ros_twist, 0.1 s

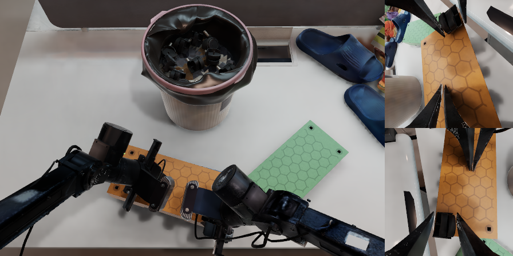R 170 -23 108, 14 49 -86, 97 -25 1, 36. L 246 73 99, 7 -69 -72, -76 43 -49, 0. Camera 3 -4 855, 45 2 -89, 2 -100 -2

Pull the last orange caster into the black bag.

right_twist: {linear: {x: 0.000, y: -0.004, z: 0.004}, angular: {x: -0.02, y: -0.01, z: 0.00}}
right_gripper: {position: 0.000}
left_twist: {linear: {x: 0.000, y: 0.000, z: 0.000}, angular: {x: 0.00, y: 0.00, z: 0.00}}
left_gripper: {position: 0.000}
